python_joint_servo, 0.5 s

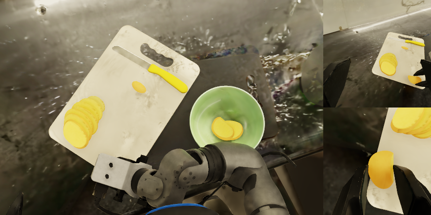R joints -67 -9 48 -23 107 67 -70, 193 116 42, 35 61 -71, 90 -43 7, 28. L joints 46 65 117 -22 -89 74 -41, 163 271 235, 87 -39 -30, -39 -92 5, 82. Camera 102 24 842, 25 -3 -97, -13 -99 0
right.servo_j([-1.165, -0.156, 0.837, -0.393, 1.863, 1.161, -1.228])
right.gripper.move(0.028)
left.servo_j([0.801, 1.133, 2.044, -0.392, -1.561, 1.288, -0.717])
left.gripper.move(0.082)

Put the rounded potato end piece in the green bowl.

right.servo_j([-1.171, -0.152, 0.824, -0.387, 1.896, 1.159, -1.246])
right.gripper.move(0.000)
